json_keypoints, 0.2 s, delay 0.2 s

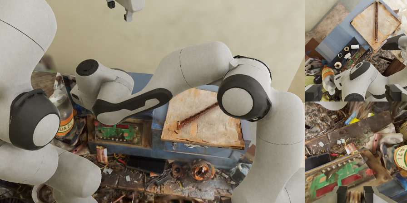R 279 276 294, 18 5 -98, 36 92 11, 19. L 313 168 717, 0 0 -100, -73 -68 0, 78. Camera -385 -14 1090, 69 9 -72, 13 -99 0
{"right": {"points": [257.9, 269.6, 411.5, 271.9, 257.6, 291.3, 286.2, 294.0, 295.8]}, "left": {"points": [312.7, 168.0, 837.1, 277.1, 135.0, 717.0, 348.5, 201.7, 717.2]}}

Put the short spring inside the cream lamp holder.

{"right": {"points": [346.2, 302.7, 457.4, 344.4, 291.8, 336.6, 354.5, 325.8, 338.6]}, "left": {"points": [312.7, 168.0, 837.0, 276.9, 135.0, 716.9, 348.6, 201.8, 717.1]}}
